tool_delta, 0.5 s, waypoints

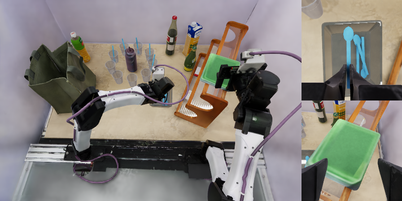R 311 522 391, 5 24 97, 100 -9 -3, 90. L 44 797 472, 13 66 74, 99 -11 -7, 5. Camera 890, 0 89 46, 100 0 0

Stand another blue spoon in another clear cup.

R500500500500500500500 L556454480497483554495
